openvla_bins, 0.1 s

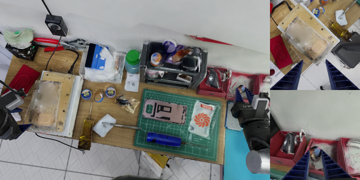R 392 -1 927, -5 -81 59, 100 -5 2, 29. L -347 87 795, 34 0 94, 61 76 -22, 57. Camera 961, 0 -27 -96

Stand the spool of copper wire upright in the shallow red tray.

128 126 129 128 128 128 55 128 128 128 128 128 128 142
